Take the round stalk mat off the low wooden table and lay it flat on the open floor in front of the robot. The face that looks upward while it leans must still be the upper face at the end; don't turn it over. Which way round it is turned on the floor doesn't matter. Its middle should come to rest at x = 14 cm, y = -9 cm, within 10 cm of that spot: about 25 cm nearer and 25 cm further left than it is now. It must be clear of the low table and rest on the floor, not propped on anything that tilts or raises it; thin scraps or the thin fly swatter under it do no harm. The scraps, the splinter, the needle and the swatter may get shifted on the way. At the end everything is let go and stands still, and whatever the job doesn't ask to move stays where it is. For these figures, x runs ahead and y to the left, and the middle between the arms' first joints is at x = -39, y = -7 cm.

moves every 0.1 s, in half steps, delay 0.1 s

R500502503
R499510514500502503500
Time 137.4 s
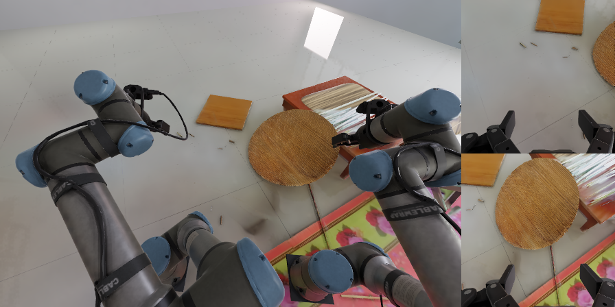C550 R606624363506588546600498491088 L430623378504588548600500493088

R497520530501504507500
R495532546501506513500
R497544561500508516500
R501556574501510520500
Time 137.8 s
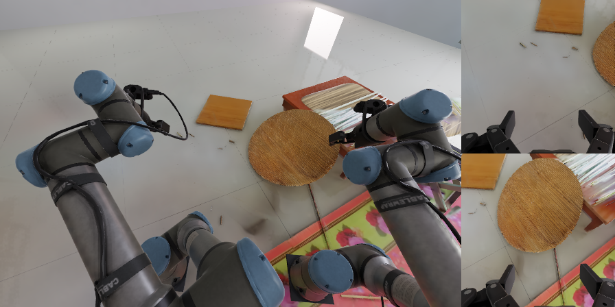C550 R606628368502588547599503489088 L430623378504588548600500493088

R507568581503512521500
R515578585504512523500
R525586587505514524500
R537596585507514526500
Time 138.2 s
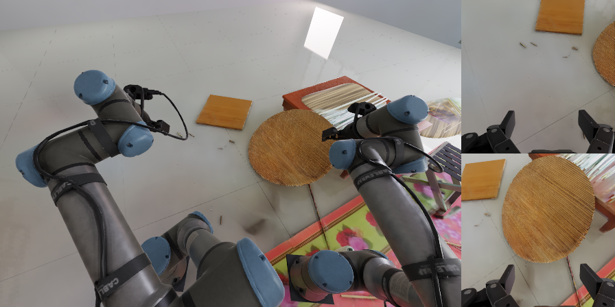C550 R607640383494587548597517482088 L430623378504588548600500493088

R547602578509516529500
R556608568509514529500
R564612555511514530500
R571614539512514529500
